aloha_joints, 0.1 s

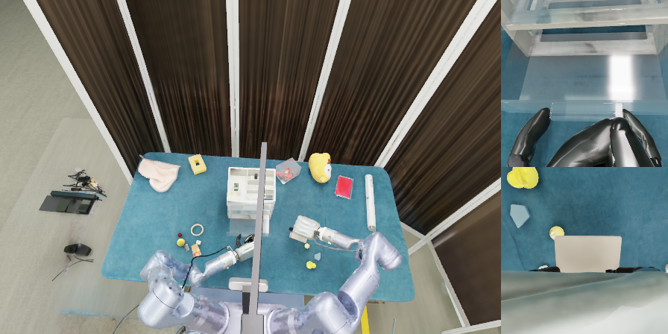R joints 49 -74 -8 -66 -116 59 -10, 408 -207 102, 13 -3 -99, 26 96 1, 59, tips -8 92 120, -20 140 139, -23 80 86, -37 79 75, -49 78 59. L joints -42 -116 -3 -58 101 55 94, 383 30 48, 71 12 -69, 10 -99 -7, 67, tips 29 83 124, 44 139 136, 40 80 83, 47 80 63, 64 78 56. Camera -137 0 1352, 57 4 -82, 9 -100 2
[-0.726, -2.025, -0.052, -1.005, 1.767, 0.959, 1.634, 0.66, 0.029, 0.083, 0.124, 0.044, 0.139, 0.136, 0.040, 0.080, 0.083, 0.047, 0.080, 0.063, 0.064, 0.078, 0.056, 0.851, -1.291, -0.144, -1.157, -2.033, 1.028, -0.175, 0.56, -0.008, 0.092, 0.120, -0.020, 0.140, 0.139, -0.023, 0.080, 0.086, -0.037, 0.079, 0.075, -0.049, 0.078, 0.059]

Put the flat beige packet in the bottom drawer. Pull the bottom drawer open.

[-0.689, -2.021, -0.044, -1.050, 1.765, 0.963, 1.682, 0.58, 0.029, 0.083, 0.124, 0.044, 0.139, 0.136, 0.040, 0.080, 0.083, 0.047, 0.080, 0.063, 0.064, 0.078, 0.056, 0.857, -1.298, -0.145, -1.146, -2.042, 1.041, -0.166, 0.47, -0.008, 0.092, 0.120, -0.020, 0.140, 0.139, -0.023, 0.080, 0.086, -0.037, 0.079, 0.075, -0.049, 0.078, 0.059]
